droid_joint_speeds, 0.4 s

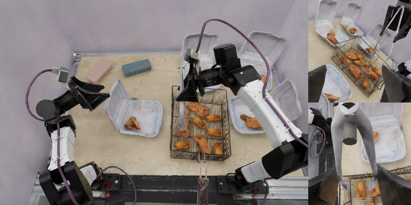R joints 22 85 87 -44 -59 -19, 264 -44 324, 1 94 -35, 94 -13 -31, 58. L joints 25 61 35 55 79 -60, 270 240 331, 58 -81 9, -72 -46 52, 87. Camera -157 3 986, 50 6 -87, 3 -100 -5

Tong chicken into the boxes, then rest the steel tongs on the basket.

[-0.39, -0.22, -0.03, -0.50, 0.07, -0.66, 0.37, 0.30, 0.01, 0.15, -0.13, -0.10, -0.03, 0.00]
